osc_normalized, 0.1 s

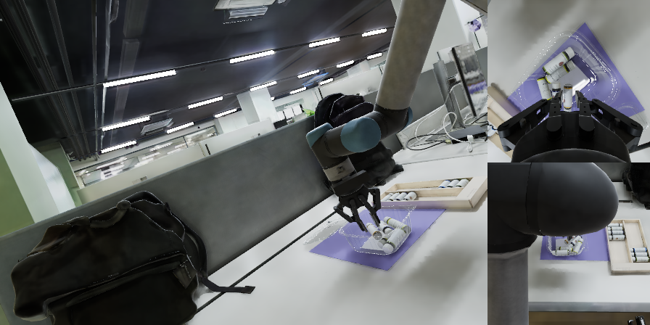R 548 5 54, -9 -11 -99, 64 75 -14, 28. Camera 71 598 381, 86 -51 -5, -49 -79 -37

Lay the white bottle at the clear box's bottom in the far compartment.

[-0.003, -0.004, -0.023, -0.001, 0.006, 0.001, 0.34]
